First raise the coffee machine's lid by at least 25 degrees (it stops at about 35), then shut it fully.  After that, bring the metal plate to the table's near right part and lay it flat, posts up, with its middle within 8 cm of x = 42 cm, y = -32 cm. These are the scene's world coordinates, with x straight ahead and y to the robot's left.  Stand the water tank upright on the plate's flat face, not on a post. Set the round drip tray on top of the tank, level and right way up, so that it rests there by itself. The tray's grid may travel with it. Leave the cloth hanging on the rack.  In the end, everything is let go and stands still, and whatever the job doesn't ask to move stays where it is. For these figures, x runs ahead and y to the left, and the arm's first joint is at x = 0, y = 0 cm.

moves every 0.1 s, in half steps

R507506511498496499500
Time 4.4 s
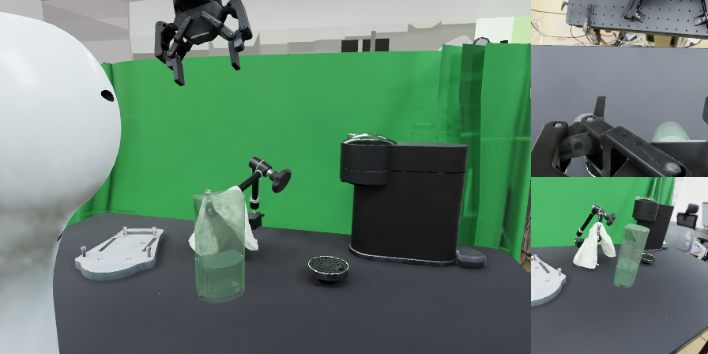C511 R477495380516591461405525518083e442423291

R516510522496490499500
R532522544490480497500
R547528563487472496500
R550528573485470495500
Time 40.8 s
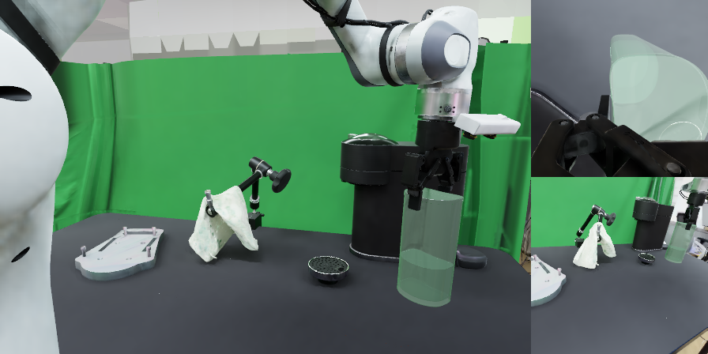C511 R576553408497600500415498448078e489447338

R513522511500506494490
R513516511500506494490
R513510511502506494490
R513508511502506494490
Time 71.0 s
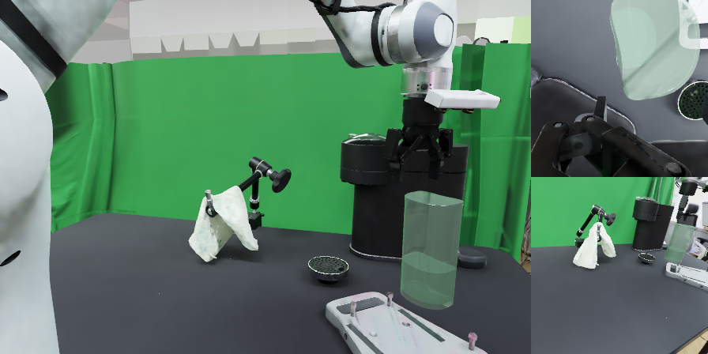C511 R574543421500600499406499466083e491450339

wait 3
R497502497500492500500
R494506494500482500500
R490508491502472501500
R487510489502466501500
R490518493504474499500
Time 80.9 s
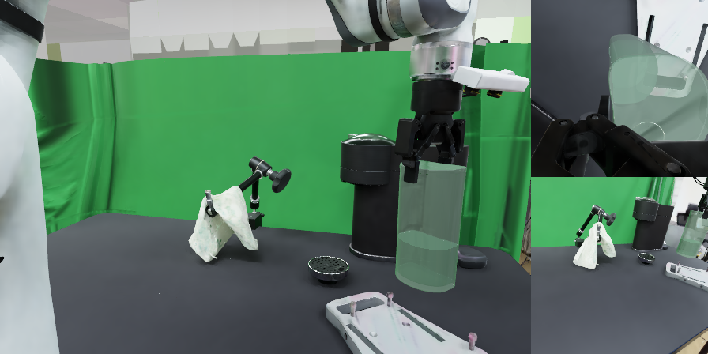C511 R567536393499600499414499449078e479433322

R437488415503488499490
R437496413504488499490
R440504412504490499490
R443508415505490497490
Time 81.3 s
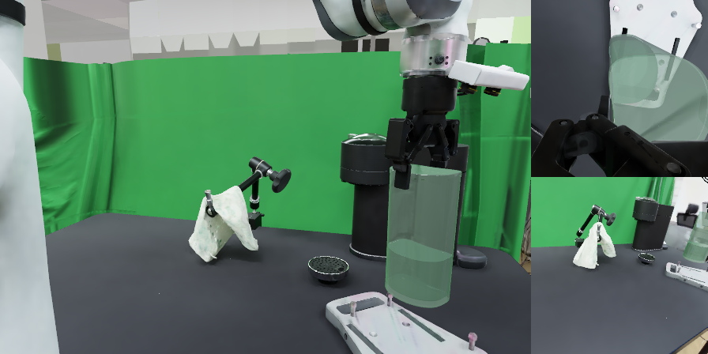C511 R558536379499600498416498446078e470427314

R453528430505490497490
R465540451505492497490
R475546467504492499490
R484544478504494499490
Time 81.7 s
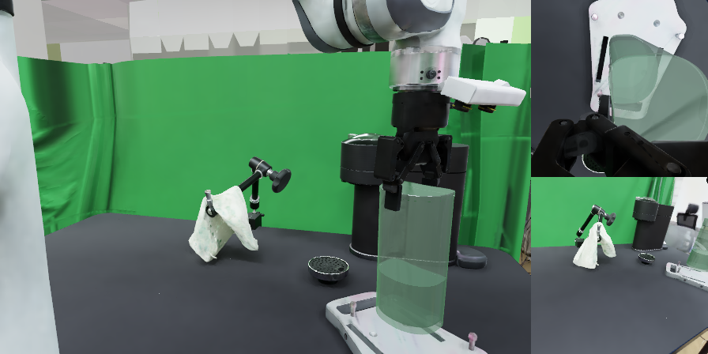C511 R552542371500600498417499444078e465425310

R493536483504494499490
R499526491504494499490
R506520495504496499490
R508514501
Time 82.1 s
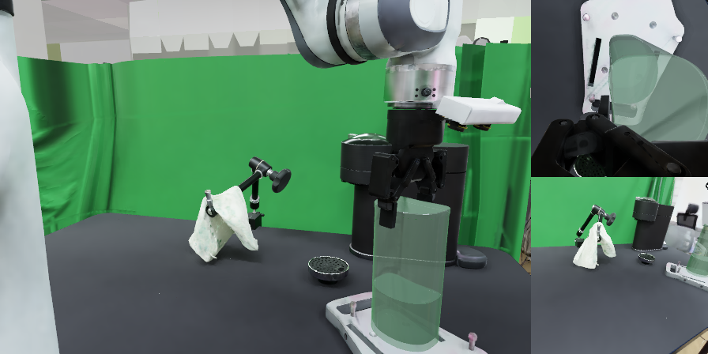C511 R550547369500600498418499443078e465425309

R510516501
R511518504
R511520504
R511520504
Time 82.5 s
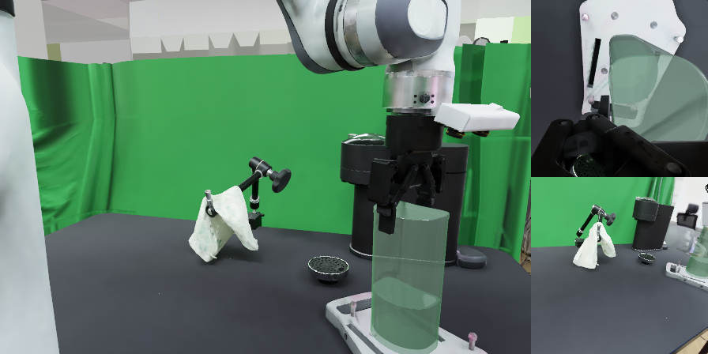C511 R550549369500600499418499443078e465425310

R511516504
R513510504
R513508504
R513508504
R513508504
R513508504
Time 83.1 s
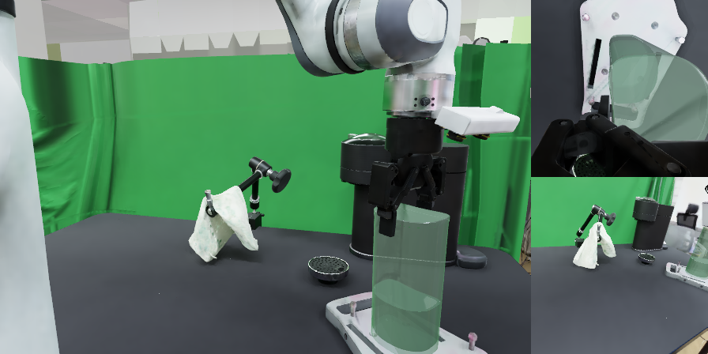C511 R550550369500600499418500443078e466426310

R511508504
R506508506
R504508508
R504508508
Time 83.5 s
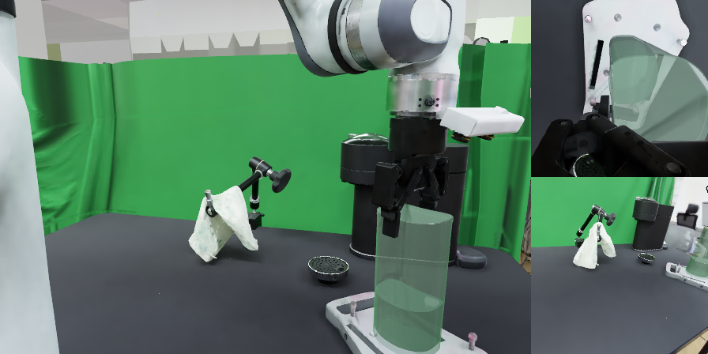C511 R551550369500600500418500442078e466426310

R502508507
R502508507
R502508507
R502508507
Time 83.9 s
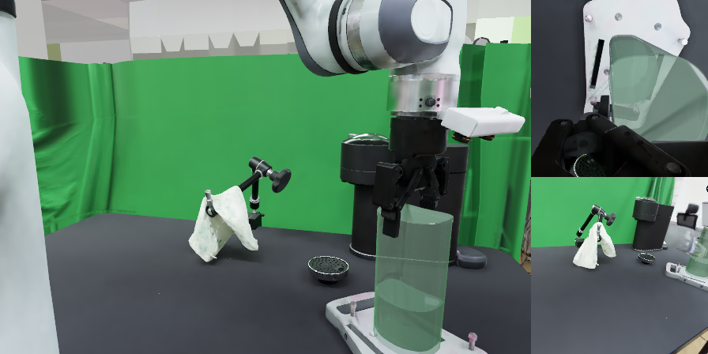C511 R551550369500600500418500442078e466426310

R502508507
R501508504
R501508504
R501508504
R501506504500500500514
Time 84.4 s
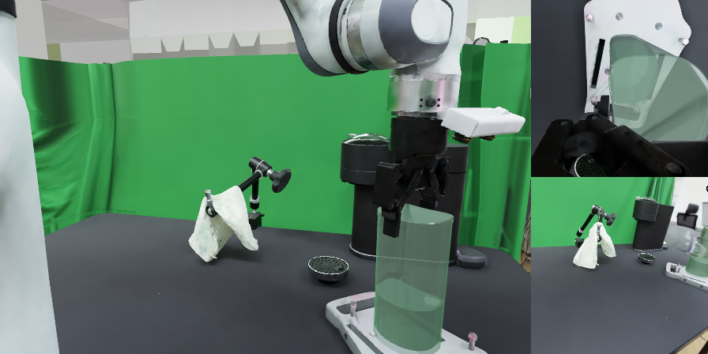C511 R551550369500600500418500442078e466426310

R501502504500500500506
R501482504500500500506
R497460503
R490424512
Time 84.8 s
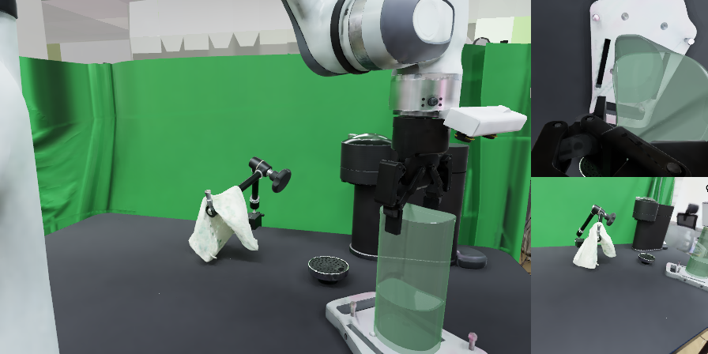C511 R553548370502600502418502442083e466426310

R479394521
R463406543
R451432562
R443464574494502505500
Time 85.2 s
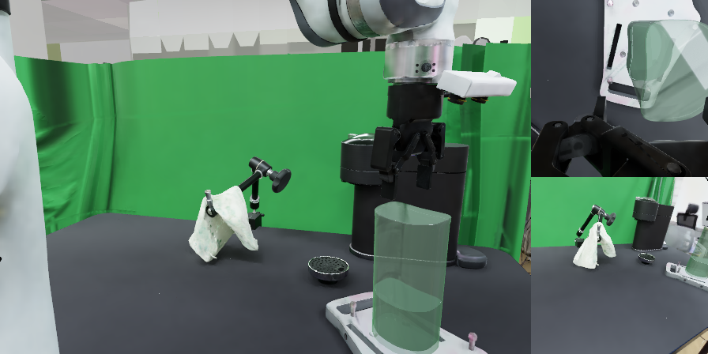C511 R552538378502600503420504440083e464425310

R443498574494504506500
R447520574492504506500
R454532572492506506500
R470526547492506504500
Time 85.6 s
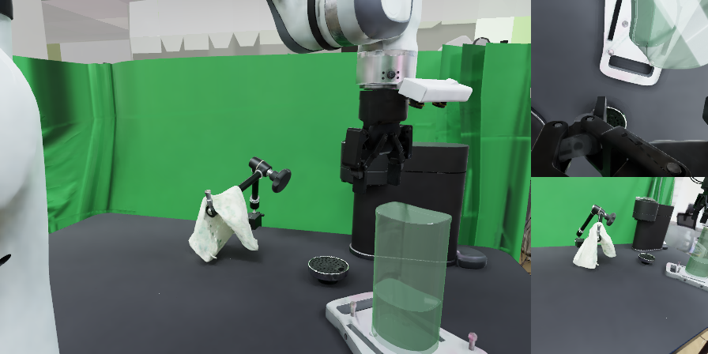C511 R544540391501600502420502440083e465426314

R476530549495506503500
R479532552496506501500
R474538563496506501500
R477528547496506501500
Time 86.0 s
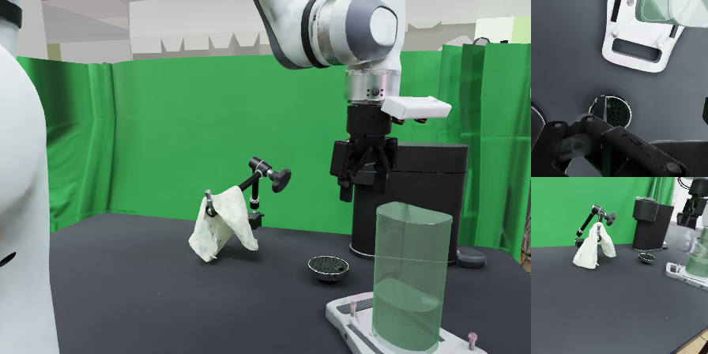C511 R541546399500600502420501440083e469429319

R475534551494506498500
R479538552494506498500
R477544560494506498500
R482532545494504498500
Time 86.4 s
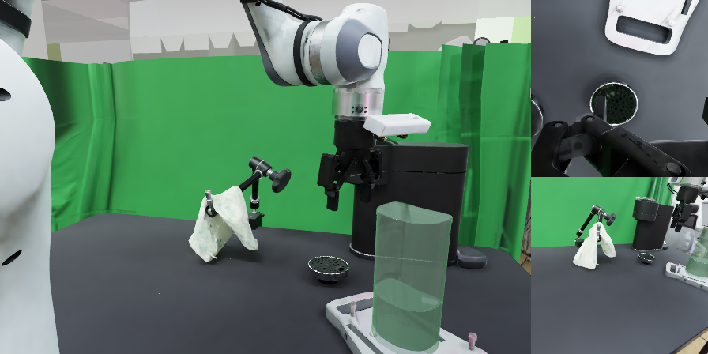C511 R537553408499600503419501441083e472432325

R483536547494504498500
R484540550495504496500
R482546557495504496500
R484534543493504496500
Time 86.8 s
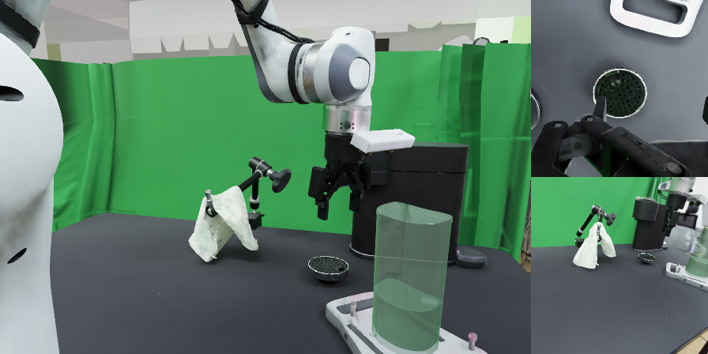C511 R535559415499600503419501441083e475435330

R484540545492504498500
R485542548495504496500
R484550556495504496500
R487536542495504496500
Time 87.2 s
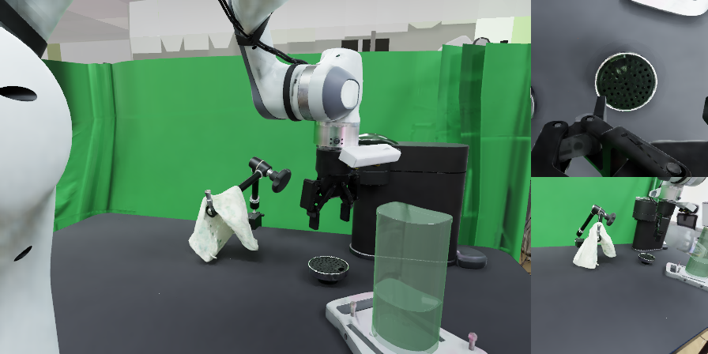C511 R532568423499600502419500441083e479440337

R486542544495502496500
R487548546495504496500
R486550550495504496500
R489540541495504496500
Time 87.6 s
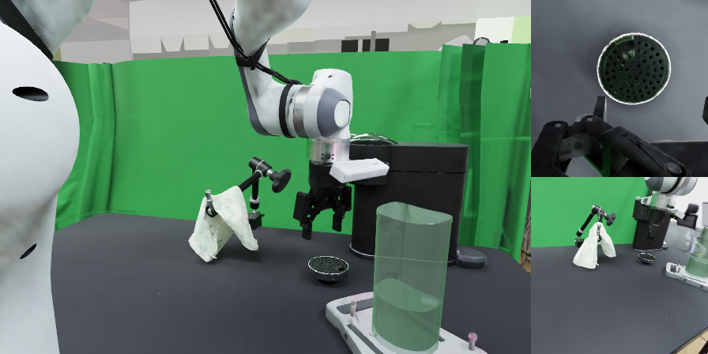C511 R529576430498600502419500441083e481446343

R491538535495502496500
R496532526495504496500
R498528520495504496500
R499524516495504496500
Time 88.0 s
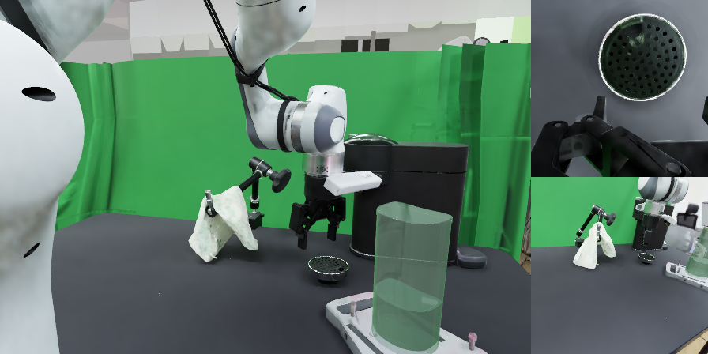C511 R528583434498600502419499441083e483451348

R500518515495504496500
R500512513495502494500
R501506511497502495500
R499504510497502495500
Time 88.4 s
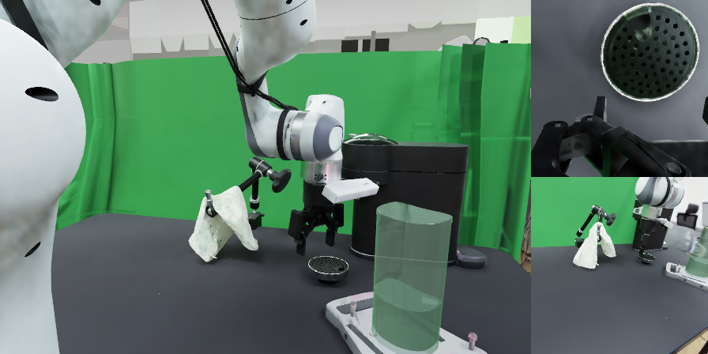C511 R527587436498600502420500441083e484454350

R499504508495504494500
R498504508495504496500
R501500504495504496500
R501494503495504496500
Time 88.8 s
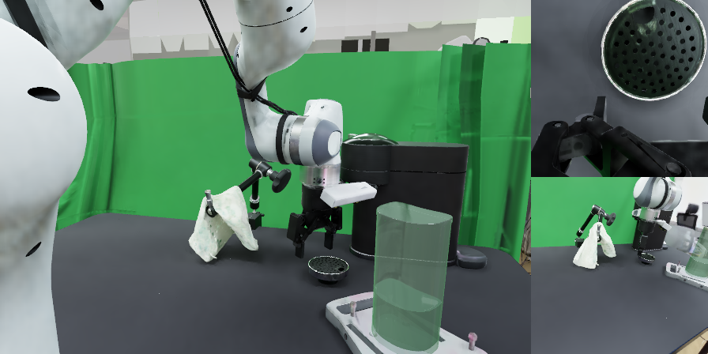C511 R527589438498600502419499441083e484455351

R503490499495504494500
R503488499495504494500
R503486499495502494500
R501486496495502496500
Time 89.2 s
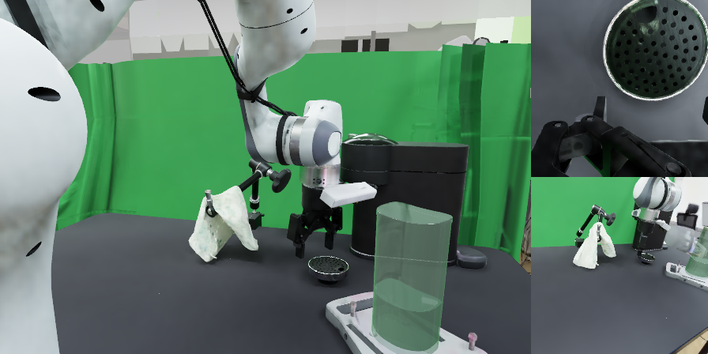C511 R527590438499600502419500441083e484456352

R501488496
R498490493
R498492493
R496492492
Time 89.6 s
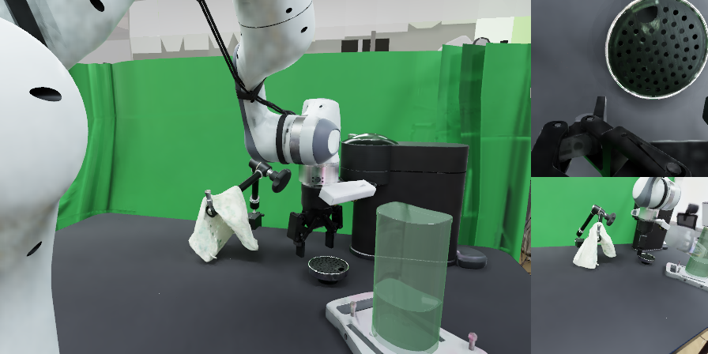C511 R527589438500600501419500442083e484456352

R498492493
R497494495
R499496496
R499498497
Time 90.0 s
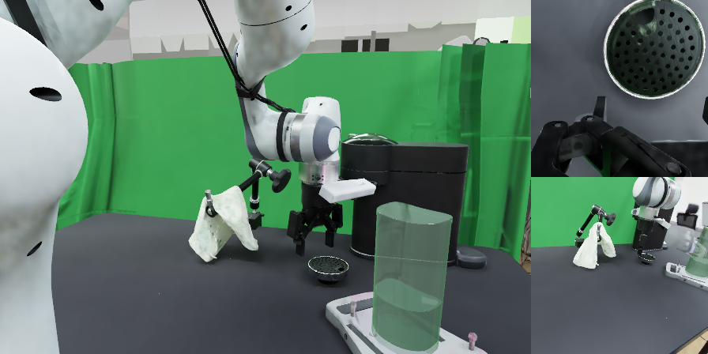C511 R527588438500600500419500442083e484455352

hold
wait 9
R504514499503500499500
R510526501505500497500
R513538500
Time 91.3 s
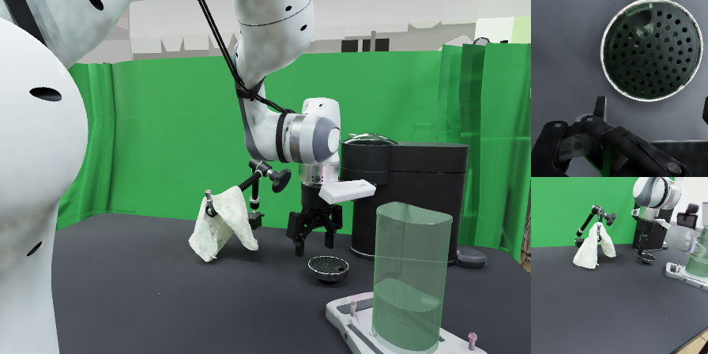C511 R527589437500600499419499442083e484455352

R515546499
R514542502
R516540501
R517534499
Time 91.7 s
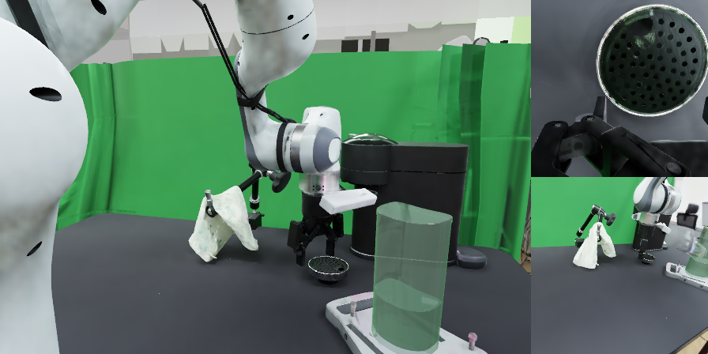C511 R527594435500600499418500442083e485457352

R517530499
R518524495503498499500
R517520493
R516516495
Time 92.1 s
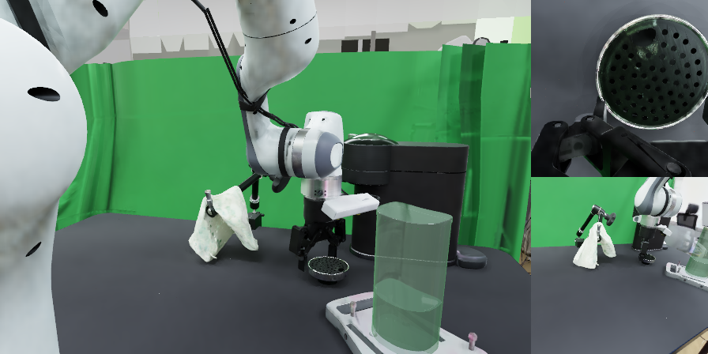C511 R528596433500600499418499443083e486458353

R516514495
R519512493
R516510497
R515510500
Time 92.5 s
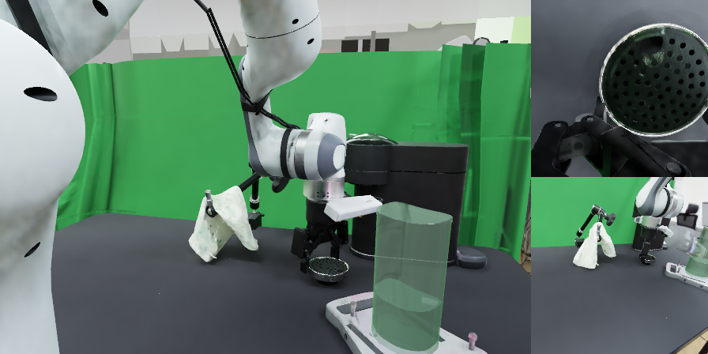C511 R530596432500600498418499443083e486458352

R511508504
R509508505
R509508505
R509508505
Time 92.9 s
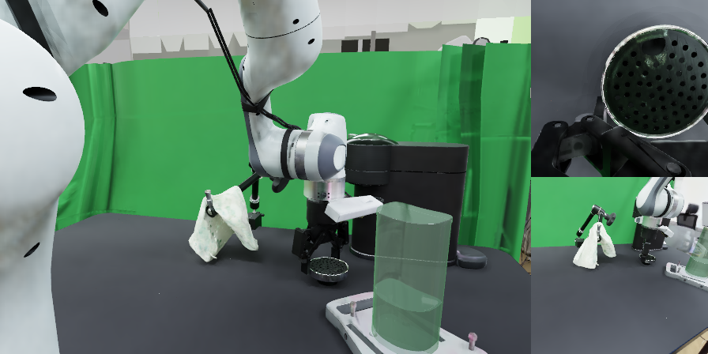C511 R530596432500600499418500443083e486458352

R509508505
R507506504
R503506503
R501504504
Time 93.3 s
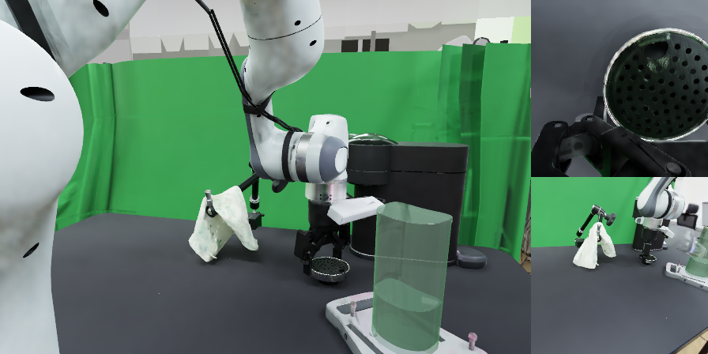C511 R531597432501600500419501442083e487458352

R499502504
R499500504
R499500504
hold
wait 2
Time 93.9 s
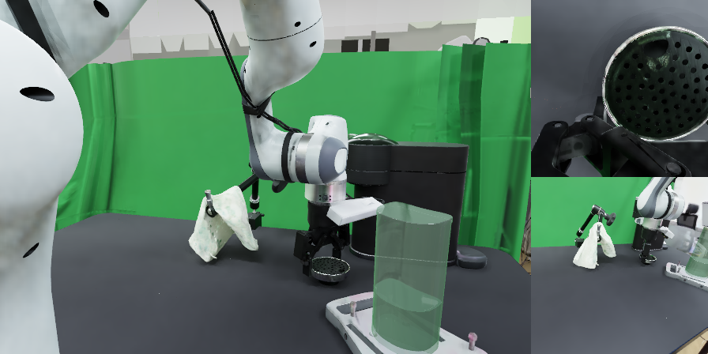C511 R531597432501600501419501442083e487458352

hold
hold
R501500503499500502460
R501500503499500502460
R501500503499500502460
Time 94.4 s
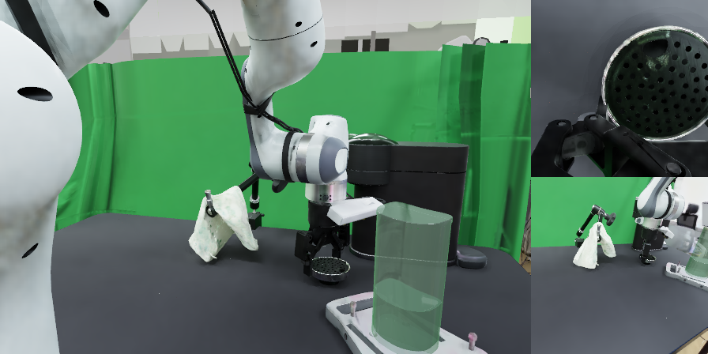C511 R531597432500600501419501442080e487458352

R500500500497500501460
R500500500497500501460
hold
hold
